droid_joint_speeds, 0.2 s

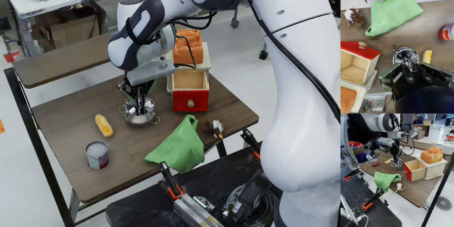R joints 1 45 8 -101 -10 145 10, 638 101 81, -2 0 -100, -6 100 0, 17. Camera -317 436 954, 67 -31 -68, -42 -91 0

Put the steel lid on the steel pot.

[0.02, 0.15, -0.03, 0.07, -0.01, 0.08, 0.01, 1.00]
